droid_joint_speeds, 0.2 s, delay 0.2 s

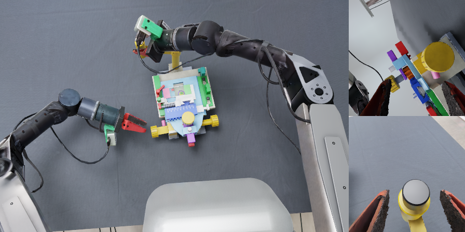R joints 35 172 -110 -1 -32 -7, 612 98 234, 34 75 -57, 91 -42 0, 51. L joints -12 143 -107 -63 65 -130, 397 122 109, -35 -89 -29, 57 4 -82, 55. Camera 169 47 1035, 26 -3 -97, -10 -99 0

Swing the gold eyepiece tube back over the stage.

[-0.01, 0.03, -0.05, 0.01, 0.01, -0.02, 0.49, 0.00, 0.00, 0.00, 0.00, 0.00, 0.00, 0.44]
